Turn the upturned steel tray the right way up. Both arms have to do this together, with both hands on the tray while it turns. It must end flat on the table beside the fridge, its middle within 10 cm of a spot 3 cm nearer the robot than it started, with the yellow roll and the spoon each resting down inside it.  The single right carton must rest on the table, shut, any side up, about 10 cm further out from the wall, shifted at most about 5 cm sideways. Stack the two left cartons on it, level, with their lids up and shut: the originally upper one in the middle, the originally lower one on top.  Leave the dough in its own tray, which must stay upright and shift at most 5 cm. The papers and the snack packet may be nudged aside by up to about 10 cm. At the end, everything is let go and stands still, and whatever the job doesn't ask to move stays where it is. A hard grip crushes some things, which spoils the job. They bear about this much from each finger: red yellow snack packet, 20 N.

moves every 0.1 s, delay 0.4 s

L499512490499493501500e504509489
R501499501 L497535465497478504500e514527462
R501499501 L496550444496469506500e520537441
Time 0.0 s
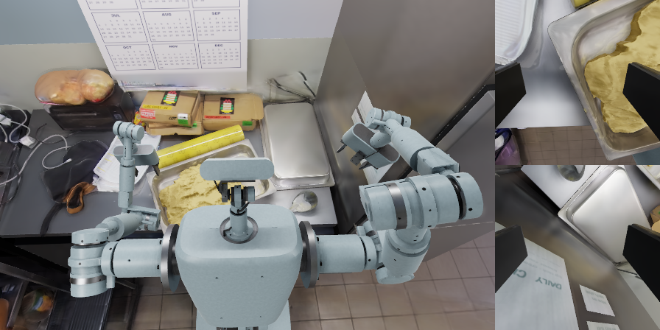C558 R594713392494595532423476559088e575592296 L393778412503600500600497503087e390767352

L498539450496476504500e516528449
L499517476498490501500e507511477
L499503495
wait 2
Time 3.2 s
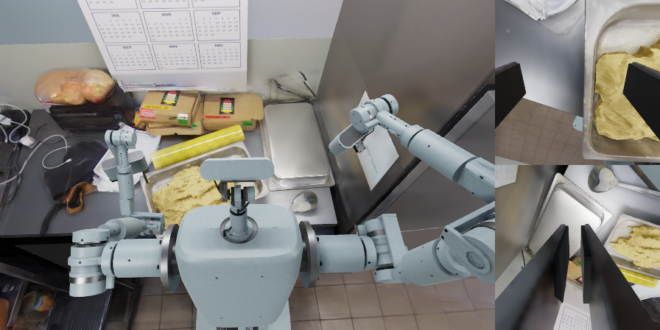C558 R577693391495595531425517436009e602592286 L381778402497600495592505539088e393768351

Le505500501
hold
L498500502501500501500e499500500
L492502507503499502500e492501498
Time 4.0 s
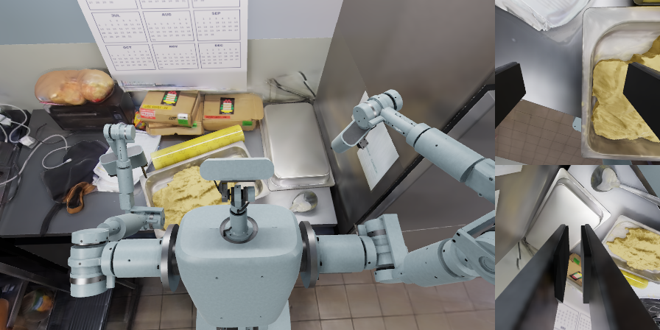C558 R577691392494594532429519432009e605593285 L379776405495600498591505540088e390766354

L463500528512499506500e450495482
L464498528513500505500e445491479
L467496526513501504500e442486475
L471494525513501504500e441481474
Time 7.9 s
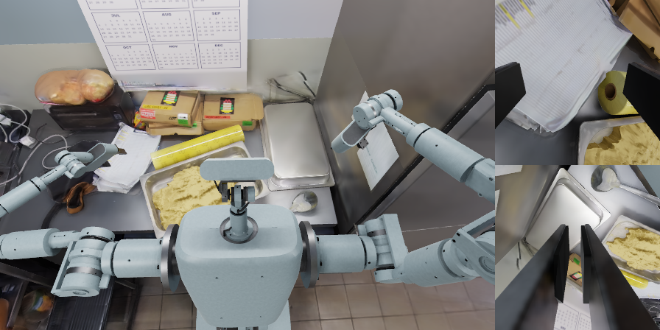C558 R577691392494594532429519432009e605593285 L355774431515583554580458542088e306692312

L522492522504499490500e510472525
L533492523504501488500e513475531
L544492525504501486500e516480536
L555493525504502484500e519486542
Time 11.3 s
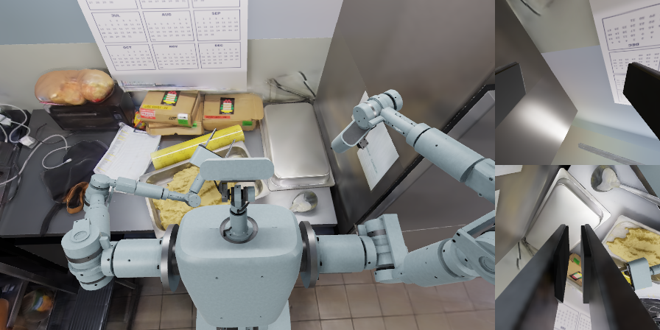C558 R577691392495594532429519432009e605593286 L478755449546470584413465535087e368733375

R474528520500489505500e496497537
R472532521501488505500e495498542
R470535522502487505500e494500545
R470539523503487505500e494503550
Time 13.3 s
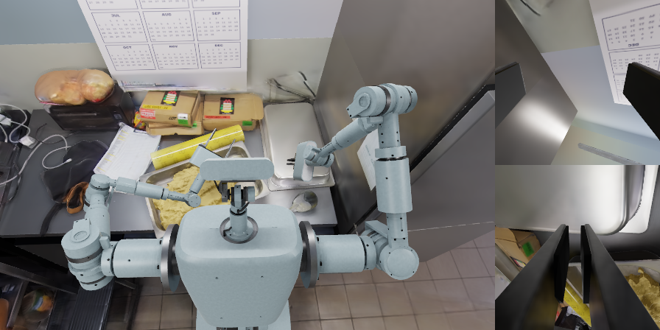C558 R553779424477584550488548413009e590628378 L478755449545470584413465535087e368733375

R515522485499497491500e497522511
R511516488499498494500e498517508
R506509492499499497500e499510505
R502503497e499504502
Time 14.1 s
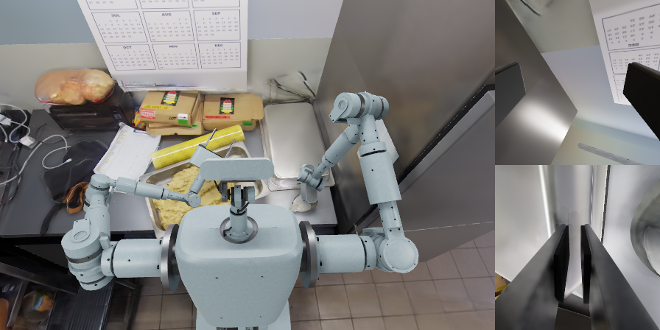C558 R565799414495587550507550414009e588647390 L478755449545470584413465535087e368733375

R500509504e499510504
R500525510e501526511
R500528509e502529512
R501515503e501515506
R501504500
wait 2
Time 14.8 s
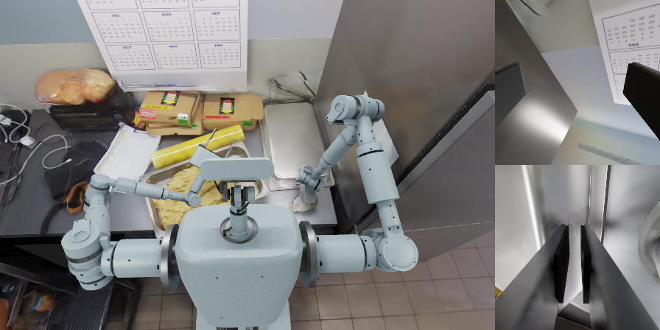C558 R564807416495587549507549413009e587652392 L478755449545470584413465535087e368733375

hold
R500500501500499500540
R500500502500499500540
R500500503501500500531
R500500503500500500511
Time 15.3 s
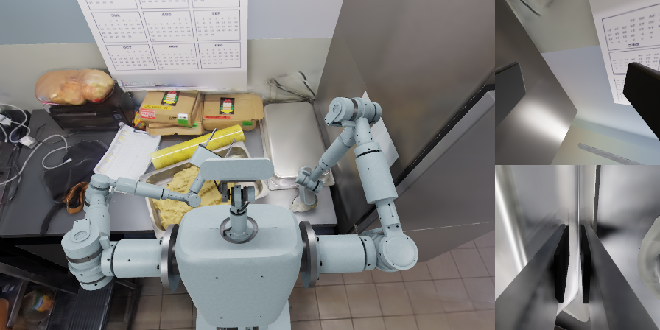C558 R565808415495587549507549413009e588655393 L478755449545470584413465535087e368733375

R499500502e510502501
R500499503e512503501
R500500502
R500500503
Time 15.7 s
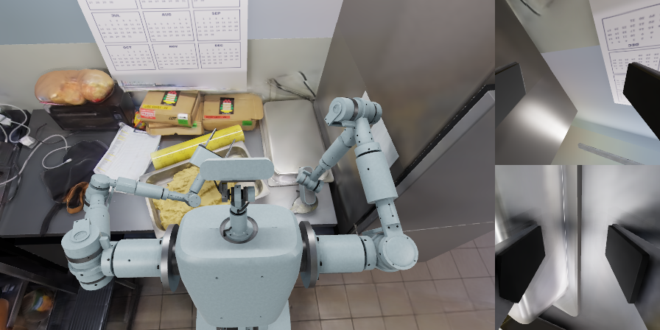C558 R565808416495587549508549413057e588656393 L478755449545470584413465535087e368733375

R500500503
R499500503
R500500502
R500500502e507503501
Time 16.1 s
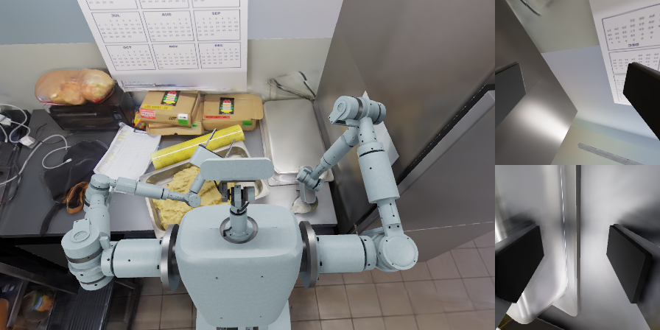C558 R565808417495587548508549413057e591656394 L478755449545470584413465535087e368733375

R500500502e508503501
R500500502
R500499503
R500499503
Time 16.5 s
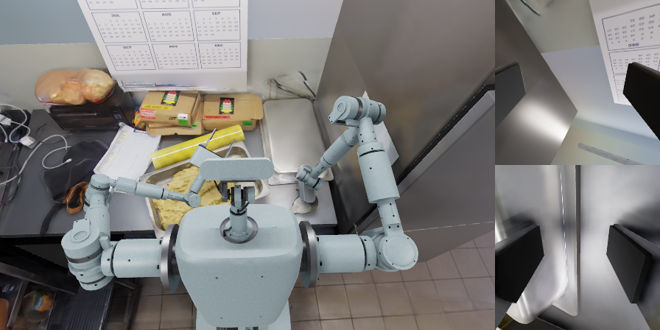C558 R565808418495587548508549413057e591656394 L478755449545470584413465535087e368733375

R500500502
R500500503
R499500503
R500500500
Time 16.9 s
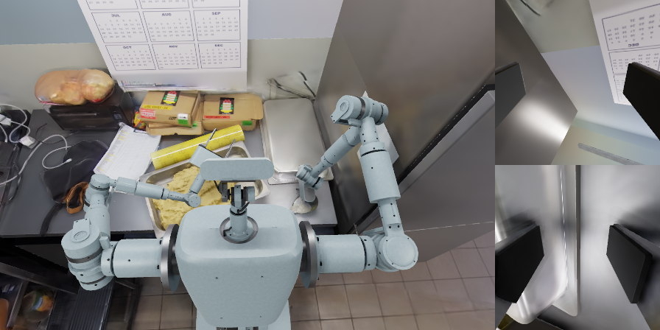C558 R565808419495587548508549413057e592656394 L478755449545470584413465535087e368733375

R500500500
hold
hold
R500499502
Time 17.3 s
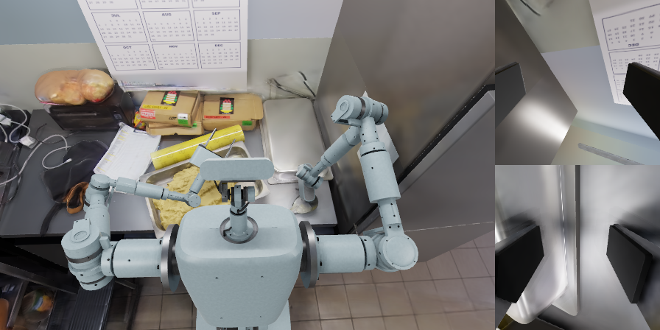C558 R564808419495588548508548413057e592656394 L478755449545470584413465535087e368733375

R500499503
R500499504
R500499504
R500499504
R500498504
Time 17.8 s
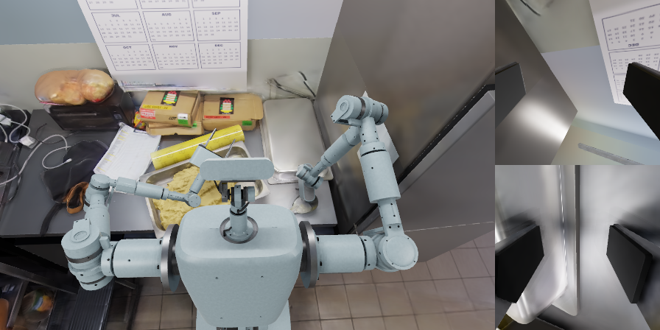C558 R564808419494588548507548413057e592656394 L478755449545470584413465535087e368733375

R500499504
R500497506e505500500
R500500500500500500500
R500500500500500500500
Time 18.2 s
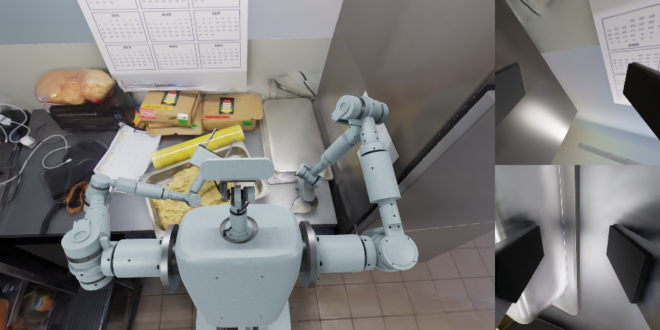C558 R564808419494588547507547412057e593655393 L478755449545470584413465535087e368733375

R501497509
R500499503
hold
hold
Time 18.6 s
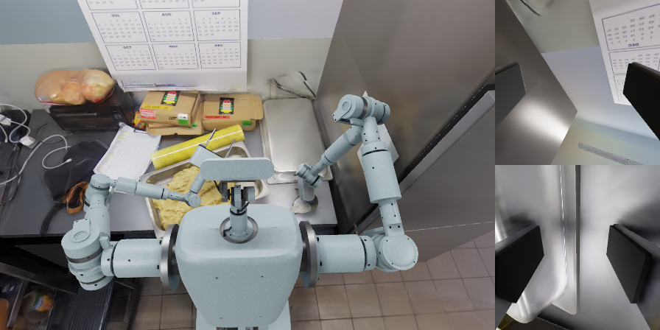C558 R564808419494588547507547412057e593655393 L478755449545470584413465535087e368733375

R500499502
R501497505501499499500
R502495508502499499500
R501497506
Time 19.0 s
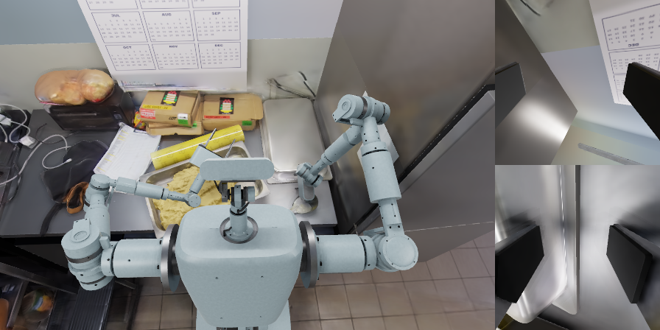C558 R564808419494588547507547412057e593655393 L478755449545470584413465535087e368733375

R501499503
R501499503
R501498504
R501498504
R501499503
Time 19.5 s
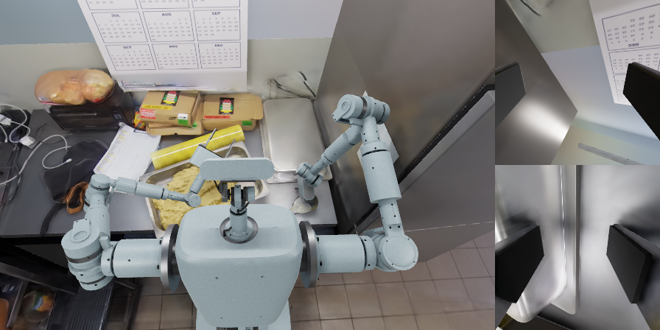C558 R563808419494588547508547412057e593655393 L478755449545470584413465535087e368733375

R501499503
R501499503
R501492504503500500500
R501485505505500500500
R501485506507500500500
R500486506509500500500
R500487505511500501500
R500488505513500501500
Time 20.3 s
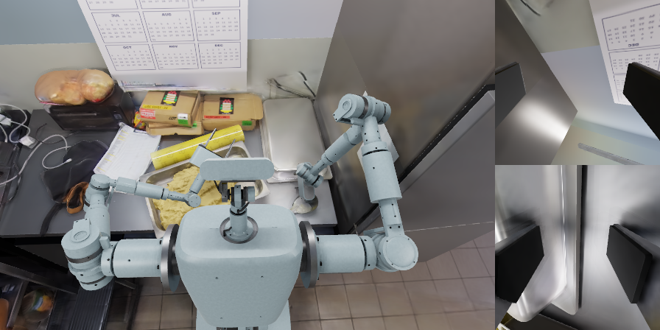C558 R563805420494587549509550414057e594655393 L478755449545470584413465535087e368733375

R500490504514500501500
R500491505514500501500
R501493504511500501500
R500494503509500501500
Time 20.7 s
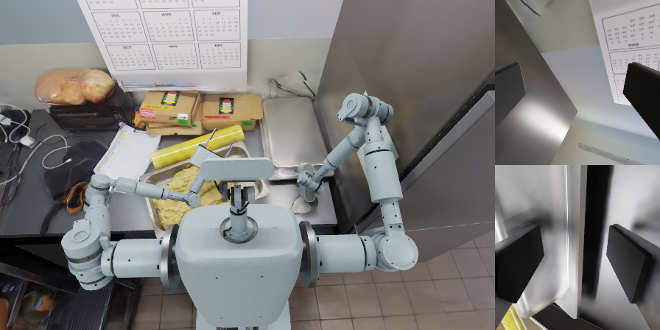C558 R563800421493579561508561421057e596657394 L478755449545470584413465535087e368733375

R500496503505501501500
hold
R501499502
R501499503
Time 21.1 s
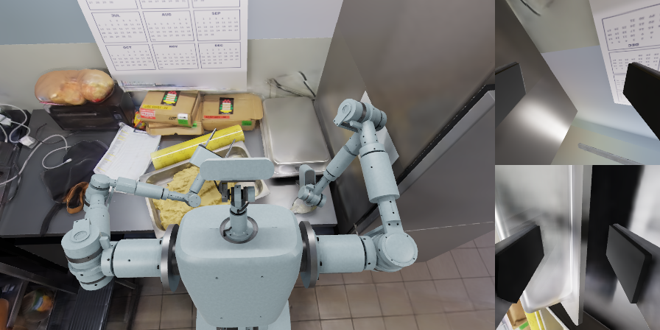C558 R563796423491565576507576436057e596667396 L478755449545470584413465535087e368733375

R501499503
R501498502
R501498502
R501499503
R501496504505500500500
R501493504509500500500
R500490504508500500500
R500487505507500501500
R500483506505500501500
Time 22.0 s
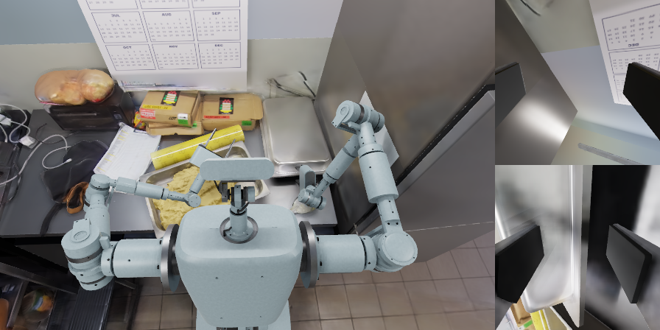C558 R563795424491562578506578438057e596670397 L478755449545470584413465535087e368733375

R500481506503500500500
R500479508503500500500
R500479508503500500500
R501487505
